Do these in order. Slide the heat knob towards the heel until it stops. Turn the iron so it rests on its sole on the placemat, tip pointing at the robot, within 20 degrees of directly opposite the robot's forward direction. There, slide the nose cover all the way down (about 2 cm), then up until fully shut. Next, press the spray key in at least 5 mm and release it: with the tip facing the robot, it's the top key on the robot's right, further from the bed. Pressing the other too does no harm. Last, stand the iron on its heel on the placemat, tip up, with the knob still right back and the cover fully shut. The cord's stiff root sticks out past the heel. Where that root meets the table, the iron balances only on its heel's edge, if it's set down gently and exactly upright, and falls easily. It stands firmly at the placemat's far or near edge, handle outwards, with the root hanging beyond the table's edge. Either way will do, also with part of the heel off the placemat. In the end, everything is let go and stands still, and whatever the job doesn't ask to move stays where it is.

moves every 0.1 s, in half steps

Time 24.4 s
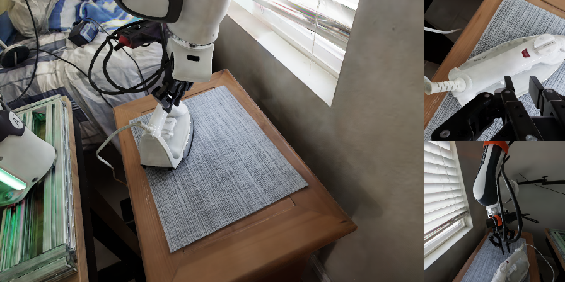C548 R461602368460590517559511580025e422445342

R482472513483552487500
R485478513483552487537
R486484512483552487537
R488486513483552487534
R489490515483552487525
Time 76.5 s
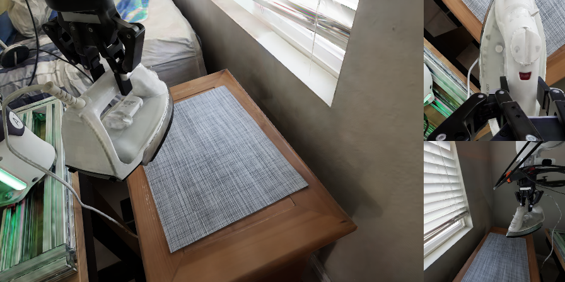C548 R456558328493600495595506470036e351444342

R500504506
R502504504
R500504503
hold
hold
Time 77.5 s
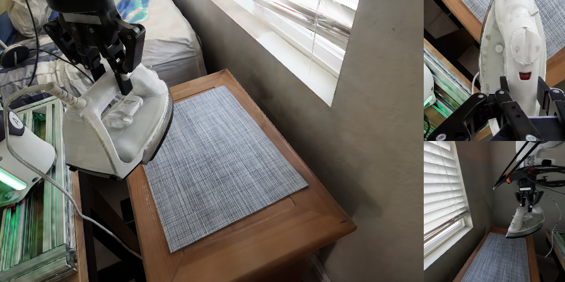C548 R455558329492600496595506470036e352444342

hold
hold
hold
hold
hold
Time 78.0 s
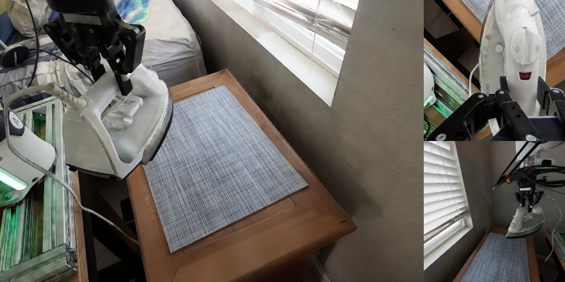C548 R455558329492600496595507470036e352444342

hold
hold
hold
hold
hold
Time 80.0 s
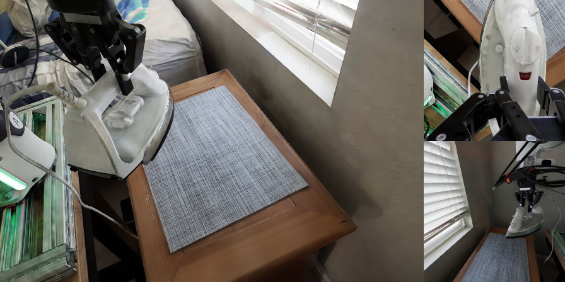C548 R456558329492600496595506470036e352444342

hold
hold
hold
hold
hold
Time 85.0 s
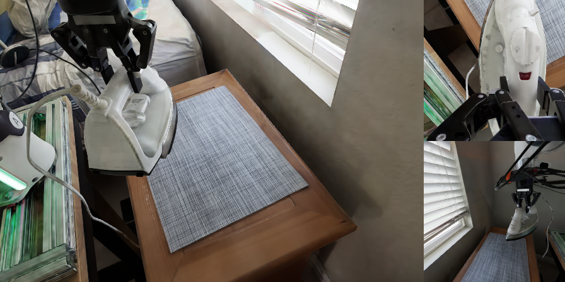C548 R459560331496600498600504491036e355442340

R546504515503444500490
R547506517503444500490
R549510515503444500490
R550514517501444501490
R549518518500444500490
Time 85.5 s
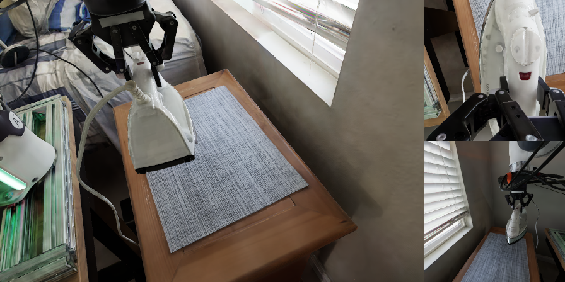C548 R466562333498600499597502526036e363439336

R549522518500444500490
R550526519500444500490
R550528519500444500490
R550532519500442500490
R550536519500442500490
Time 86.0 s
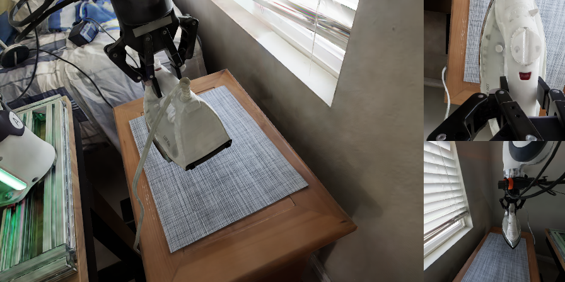C548 R474567337500600500582500557036e375436333

R550538519500442500490
R552544521500444500490
R552548521499444501490
R552556524499442501490
R553562525499442501490
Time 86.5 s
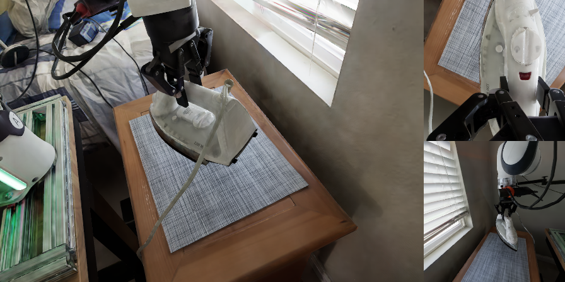C548 R481575340501600501557499582036e390436332

R553566525497442500490
R553568525497442500490
R553566525497442500490
R552564526499442501490
R553560528499442501490
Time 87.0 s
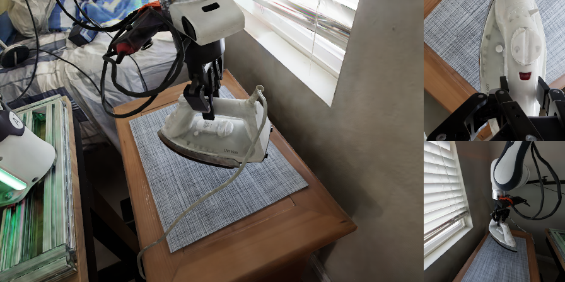C548 R489587343500600501525499597036e408439334

R553556528499442501490
R554552531497442500490
R554548533499442499490
R552546538500442500490
R552544540500442500490
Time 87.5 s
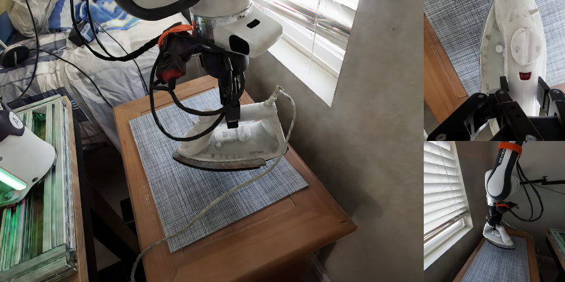C548 R498596346500600500491500600036e422445335

R551544539500440500490
R552542538500440500490
R536540528500458500490
R523538522501476499490
R512534517501486499490
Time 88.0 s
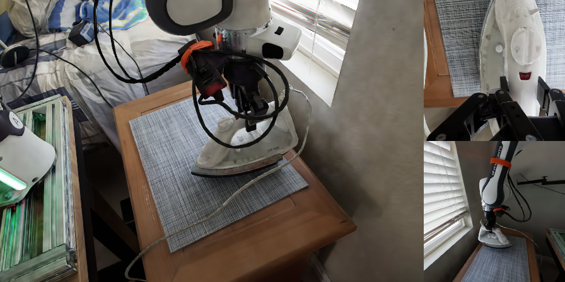C548 R505604349500600500465500594036e432451336

R503532514501492499490
R501530514500494500490
R501528514
R501528514
R500530511
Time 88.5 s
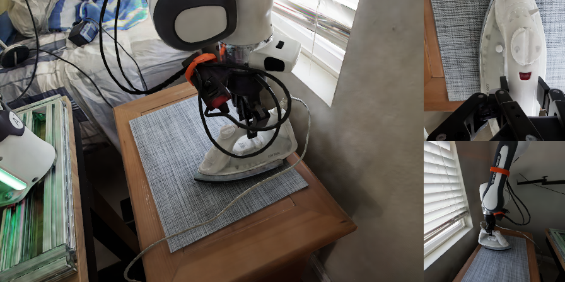C548 R506610350499600500463500593036e437454336

R500522511501498499521
R499512510501498499521
R498506511501498499521
R490510510501498501513
R482514511
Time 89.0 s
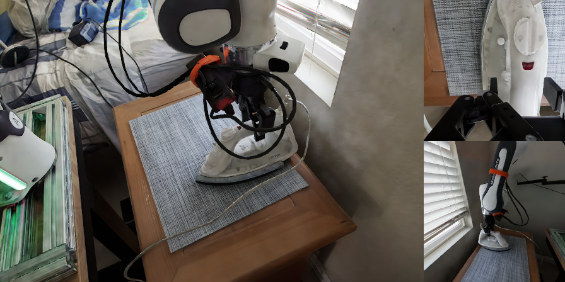C548 R508610350502600500463500593057e438455336

R478516509
R478516509
R481514509
R486510506
R493504505
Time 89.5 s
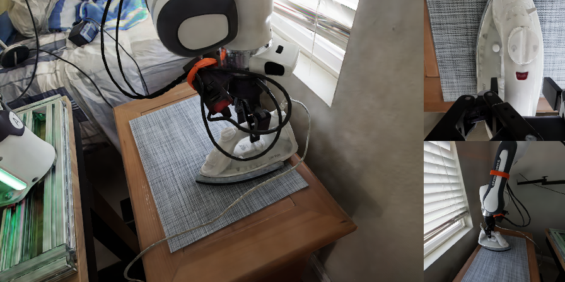C548 R506612351500600501462499592056e438455335

hold
hold
R487464493
R471428487
R444420475
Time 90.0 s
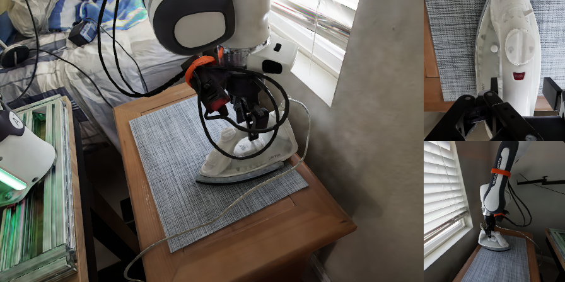C548 R505609351501600501462499593056e436454334

R419422466
R415438468497500503500
R405456467497500503460
R405470467499500501460
R415480471500500500460
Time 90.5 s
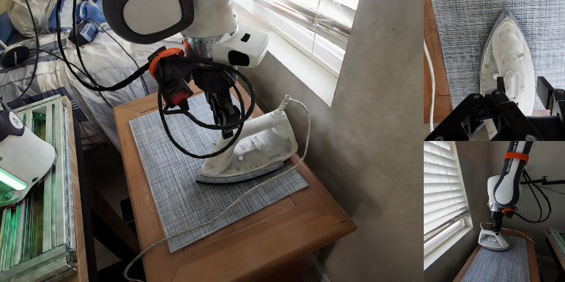C548 R491602345500600500464500593038e425446333

R427492473500498500460
R440500477501498499468
R451506479501498499477
R465504481501498499487
R478506485
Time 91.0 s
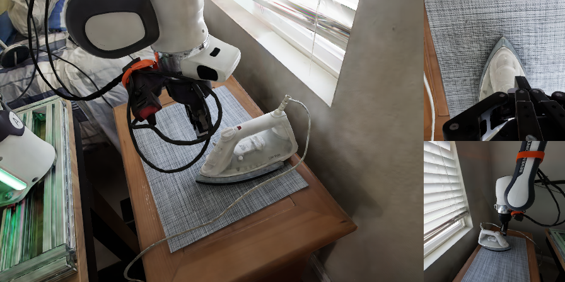C548 R480605342500600501465499594000e421444332

R490508488
R495510487
R497514486
R498518487
R497522489
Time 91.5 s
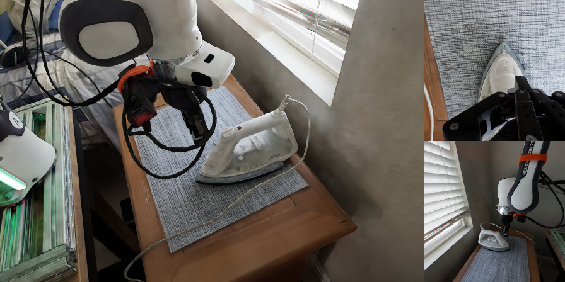C548 R479606342500600501464499593000e423445331

R498522490
R500516492
R503510494
R504504496
R506502497
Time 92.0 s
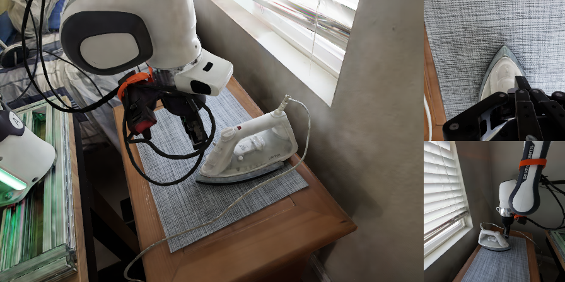C548 R478609341500600501464499593000e425446331

R506500497
R506500497
R506500497
R504500498
R506500500
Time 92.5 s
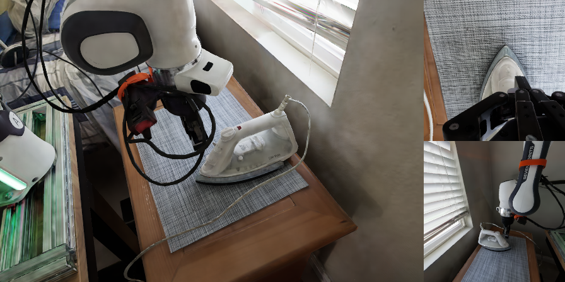C548 R478609341500600501463500593000e425446332

R506500500
R504500498
hold
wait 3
R511502497
R522500491
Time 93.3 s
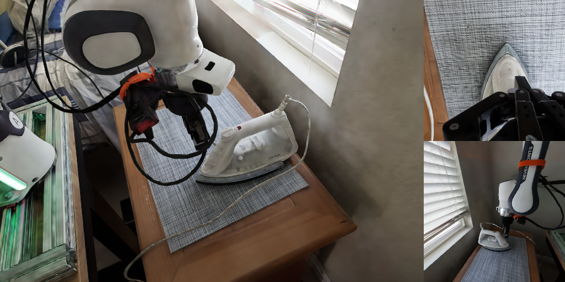C548 R479609340501600501464500593000e426446332

R522512493
R515524492
R507534495
R504540498
R506536503
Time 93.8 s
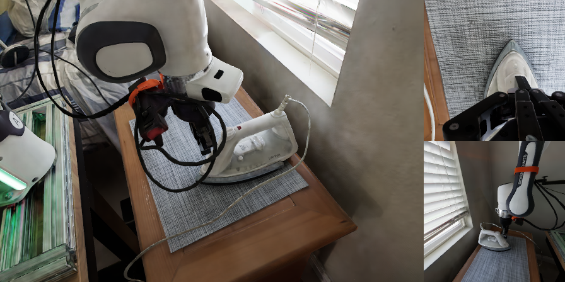C548 R482613339500600500464500593000e430449331

R504532504
R504528504
R504526504
R499528501
R493530499
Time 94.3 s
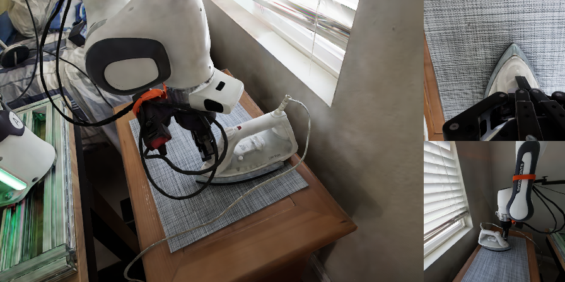C548 R481618339499600500464499593000e435453332

R493532499
R494530500
R496528502
R502520504
R504518504
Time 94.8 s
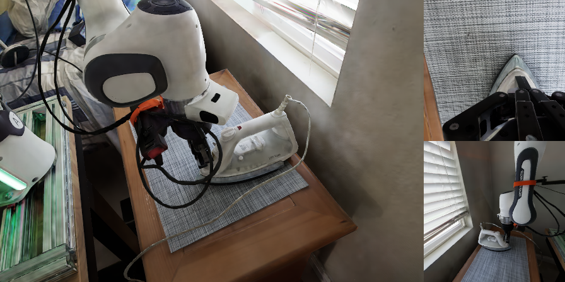C548 R478622338498600500464500593000e439455333

R503516506
R503518506
R500522506
R500522506
R502520507
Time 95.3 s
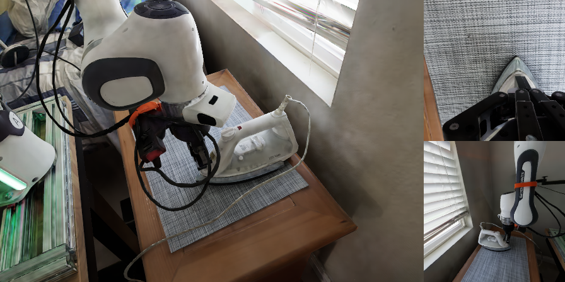C548 R478623337499600500464500593000e439456333

R503518508
R503518508
R503518508
R503518508
R503518508
R503518508
R503518508
R503518508
R503518508
R503518508
R503518508
R500510506
R496502504
R493492505
R490484502
R476484497
R460486490
R460502490
R466518493
R487520502
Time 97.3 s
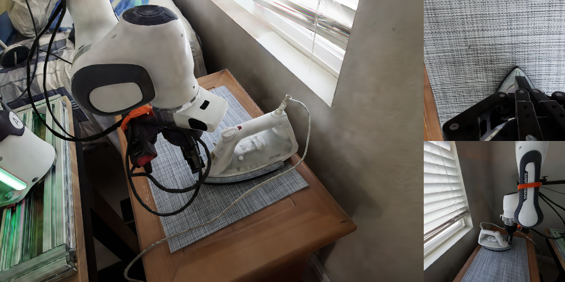C548 R474624336500600500464500593000e440456333

R503520508
R512512511
R516502509
R516496509
R512494508
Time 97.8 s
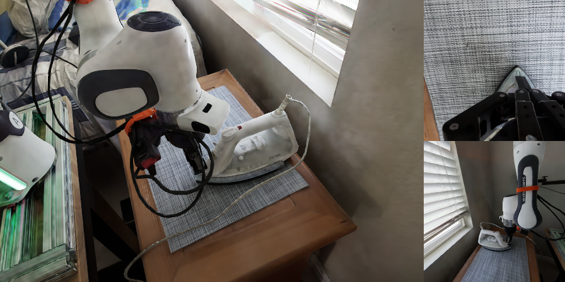C548 R475626337500600500464500593000e442458334

R513488509
R517482511
R520474513
R525468515
R527464515
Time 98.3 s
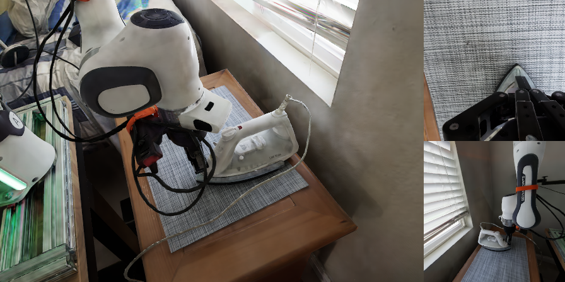C548 R476625337499600500464500593000e441458334

R529460516
R527460515
R526458513
R525458512
R524456509
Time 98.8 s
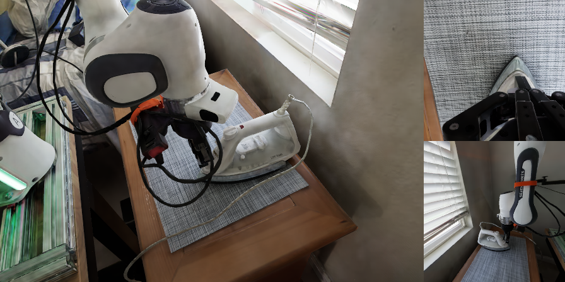C548 R479622339499600500463500593000e438455333

R522450509
R520442508
R529404507
R537370504
R548374507
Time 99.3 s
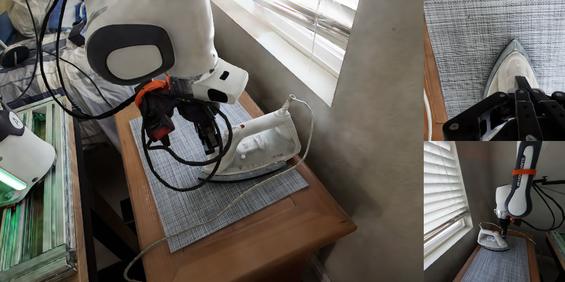C548 R485611341500600501464499593000e431450331

R548396507
R543428510
R527460512
R517490511
R512506508
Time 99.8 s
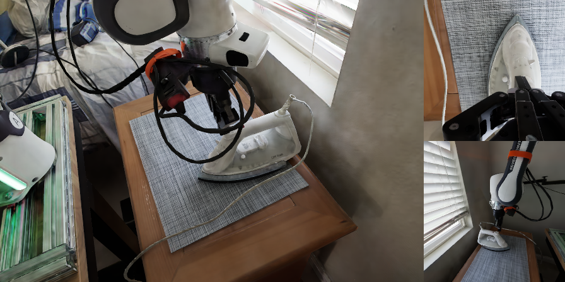C548 R493600342502600500464501593000e423445331

R510516510
R507518510
R505518507
R503518506
R502518504
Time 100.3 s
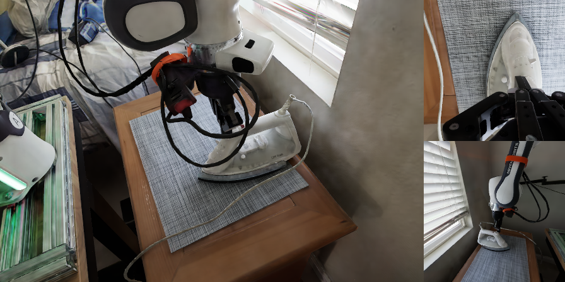C548 R494603343500600500464500593000e427447330

R502520504
R502522504
R502520504
R502516504
R502512504
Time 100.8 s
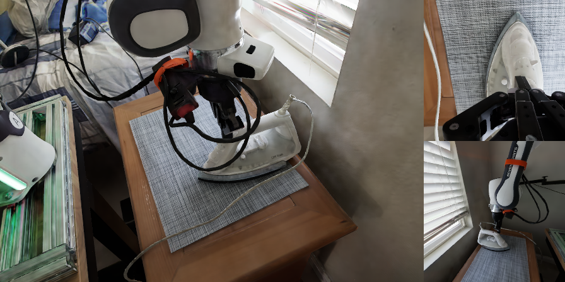C548 R494605343500600500464500593000e428448330

R502508504
R502506504
R502506504
R500506503
R500506503
R500506503
R500506503
R500506503
R500506503
R500506503
R497474506
R495440509
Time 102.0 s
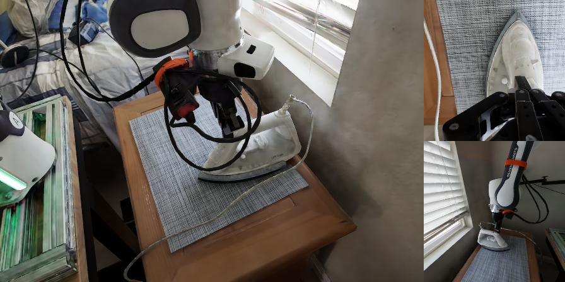C548 R495605343501600500464500593000e428448331

R499442518481498494520
R498448520468500490520
R495460517466500490517
R495472520458502486507
R502476515451504482500
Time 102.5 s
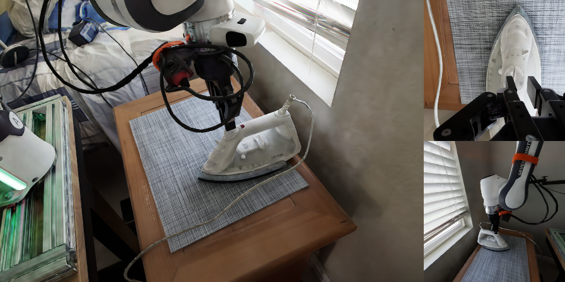C548 R495602348507598483463519591021e426447337

R509478514443506477500
R515480516440506474500
R520488516438504473536
R525494515438504473536
R526502510437502474533
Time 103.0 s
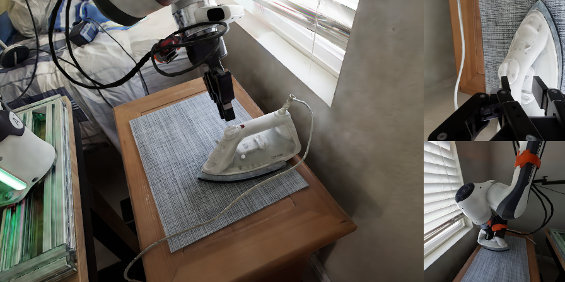C548 R496601352521583448469556577037e427450350

R527508509437502474524
R527512509438502475514
R526514513438502475505
R525512515438502475500
R525512517437500474500
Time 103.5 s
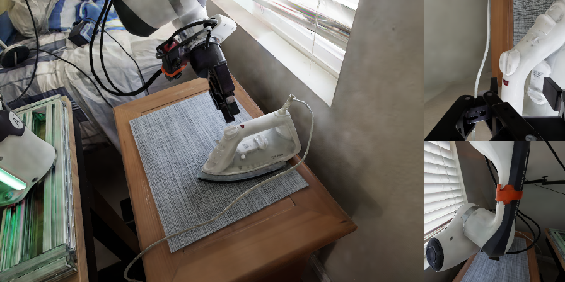C548 R498604354532552421480585548056e434465369

R523512519437500474500
R523512519437502474500
R522512518437502474500
R522512518435504476500
R515506514455506483500
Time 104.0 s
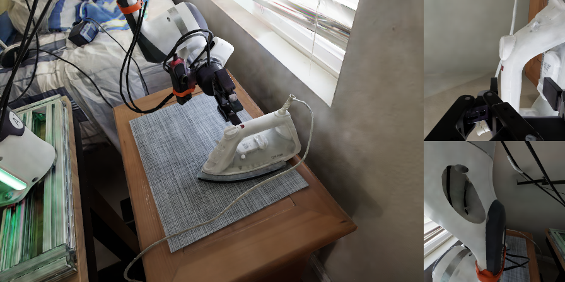C548 R502608357541513410495599512056e437488387

R507502510474508490500
R499492504487510496500
R494478500494512497500
R493472499497512500500
R487472499499512501500
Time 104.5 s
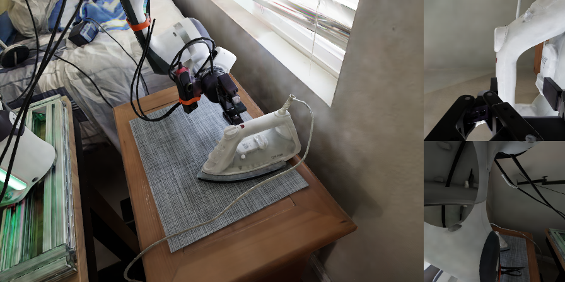C548 R504610358541503409500600503056e437499391

R487480499499510504500
R489484498500506506500
R493490499
R493494499
R493498496
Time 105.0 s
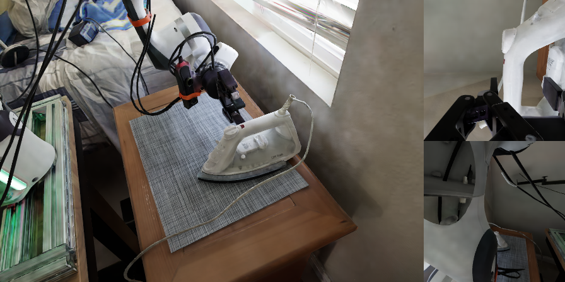C548 R503607359538503407499600503056e437497391

R493500496
R494502495
R497502497
hold
hold
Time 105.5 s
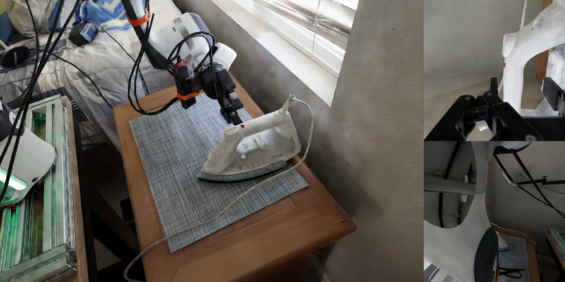C548 R502607358537504407498600503056e437497391

hold
hold
hold
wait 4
R512502481
R518502463
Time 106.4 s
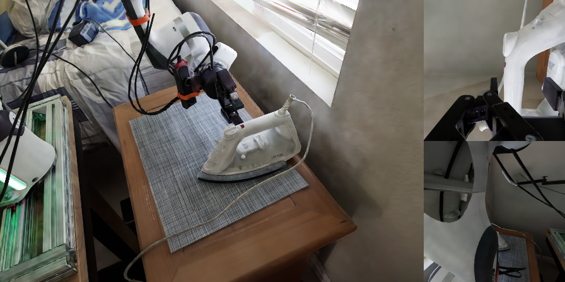C548 R503607358538504407498600503056e438496390

R526504445501502499500
R530502435
R527500441
R524500451
R514498470500498500460
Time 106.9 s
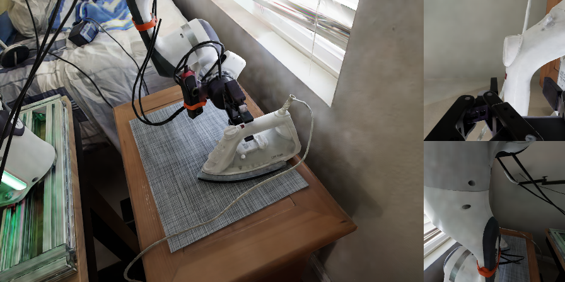C548 R507608347536504407498600503055e441496386

R509498487500498500460
R506496497500498500460
R504496501500498497460
R504498501501498499467
R504504498500498500472
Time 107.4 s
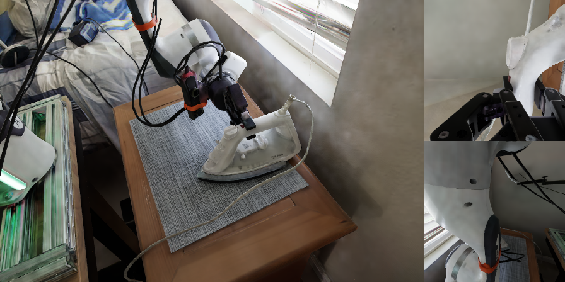C548 R507607346536503407498600503028e441496386

R504504498500498500472
R506504500500498500472
R503502500
R503502500
R503502500
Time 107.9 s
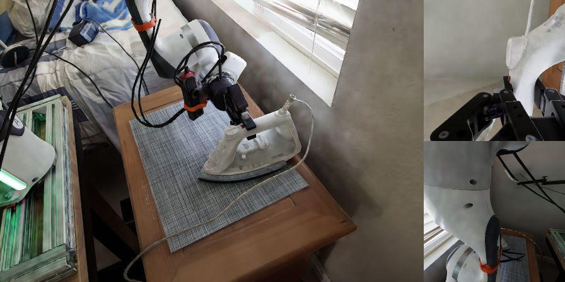C548 R507607346537503407498600503028e441495387

hold
R503468500
R501434501
R500420500492498514490
R497406500483496528490
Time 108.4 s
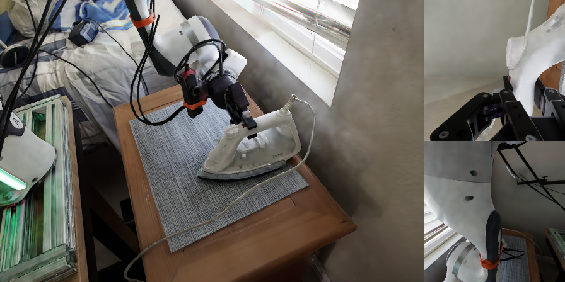C548 R508606346538506408494600505028e440492386

R499398501473494538490
R501394501468494541490
R506398505465492544490
R509400508462492544490
R515402511462492544490
